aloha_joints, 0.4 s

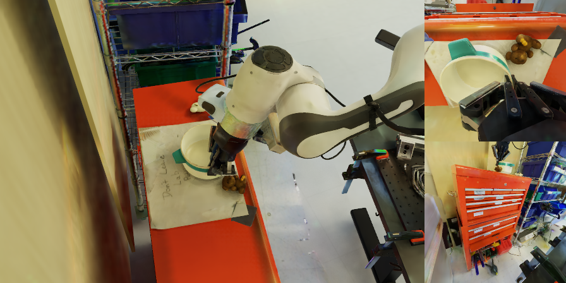R joints 16 39 -17 -75 14 130 -7, 811 51 375, 31 2 -95, -6 100 0, 7. Camera 877 632 1296, -7 -58 -81, -99 11 0
[0.276, 0.682, -0.297, -1.305, 0.240, 2.274, -0.115, 0.08]

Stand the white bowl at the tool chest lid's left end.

[0.278, 0.667, -0.295, -1.153, 0.219, 2.104, -0.113, 0.00]
